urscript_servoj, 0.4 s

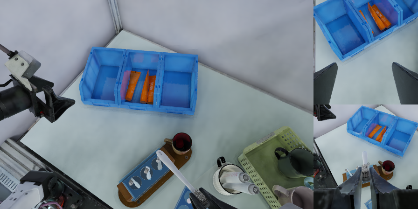R joints 44 62 93 -44 -14 1, 187 -71 459, 53 83 -20, 83 -55 -7, 10. L joints 26 46 61 -45 29 16, 246 348 300, 90 -11 -43, -12 -99 1, 84. Camera 149 -28 770, 38 24 -89, 52 -86 -2
servoj([0.7632, 1.0739, 1.6259, -0.7625, -0.2421, 0.0226]) # right
rq_move(225) # right
servoj([0.4508, 0.8093, 1.0659, -0.7824, 0.5009, 0.2804]) # left
rq_move(2) # left

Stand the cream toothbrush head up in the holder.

servoj([0.8107, 0.9893, 1.4814, -1.1028, -0.1333, -0.0954]) # right
rq_move(255) # right
servoj([0.4451, 0.8156, 1.0887, -0.8055, 0.5189, 0.2922]) # left
rq_move(0) # left
